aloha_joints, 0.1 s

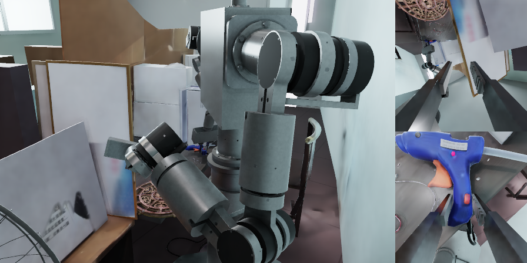R joints 95 -23 -24 109 -19 -65 10, 5 -601 47, 8 -34 -94, -97 -24 0, 27. L joints -96 -78 143 -118 -51 46 -126, 334 42 359, 8 -96 -27, 95 0 30, 26. Torso joints 56. Base. Camera 282 875 704, -15 -93 -34, -99 16 0
[-1.680, -1.359, 2.494, -2.067, -0.891, 0.800, -2.195, 0.34, 1.660, -0.409, -0.414, 1.897, -0.327, -1.142, 0.176, 0.35, 0.056, 0.000, 0.000, 0.000]

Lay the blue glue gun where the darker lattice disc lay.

[-1.680, -1.359, 2.494, -2.067, -0.891, 0.800, -2.195, 0.33, 1.661, -0.399, -0.408, 1.944, -0.320, -1.176, 0.157, 0.00, 0.056, 0.000, 0.000, 0.000]
